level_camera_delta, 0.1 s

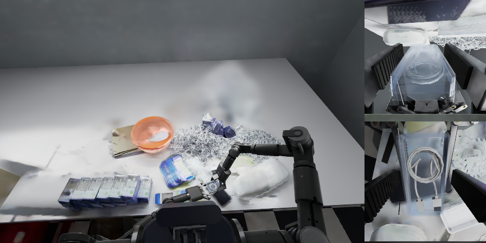R 207 1189 510, -21 97 -13, -38 5 92, 73. L 201 1214 507, 89 24 38, -39 0 92, 58. Camera 1280, -1 74 67, 100 1 0

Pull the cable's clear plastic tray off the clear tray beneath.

R496499498502500500502 L497505498500500501495
